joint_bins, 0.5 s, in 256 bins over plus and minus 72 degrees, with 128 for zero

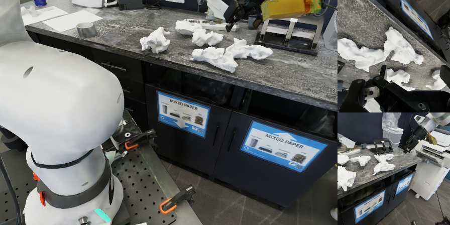R joints 38 -2 -30 -128 36 133 -92, 548 159 195, 13 47 -87, -97 25 -1, 88. Camera 55 -263 436, 35 62 -70, 87 -49 0

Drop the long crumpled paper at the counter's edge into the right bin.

124 138 129 137 130 121 117 255
